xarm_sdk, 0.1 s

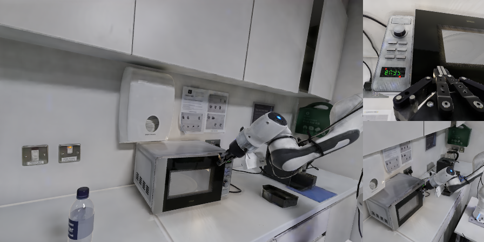R 479 377 222, 69 6 -72, -8 100 1, 0. Camera -119 960 484, 86 -51 -10, -50 -86 10
arm.set_servo_cartesian([479.1, 377.0, 222.4, 179.4, 43.9, -175.6])
arm.set_gripper_position(0)

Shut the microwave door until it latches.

arm.set_servo_cartesian([483.7, 375.5, 223.0, 180.0, 44.0, -176.0])
